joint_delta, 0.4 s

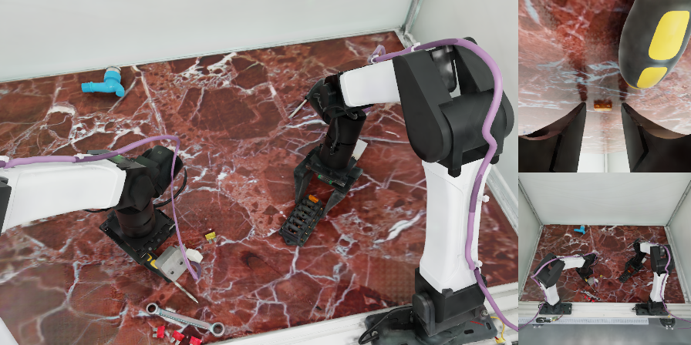R joints 9 118 71 -56 -17 51, 266 -185 10, -26 25 -93, 69 72 0, 53. L joints -38 104 56 -41 -11 101, 281 169 12, 13 13 -98, -66 76 2, 37. Camera -118 -3 724, 55 -11 -83, -19 -98 0

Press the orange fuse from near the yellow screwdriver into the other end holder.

R500521491545559503459 L502503497503509498463
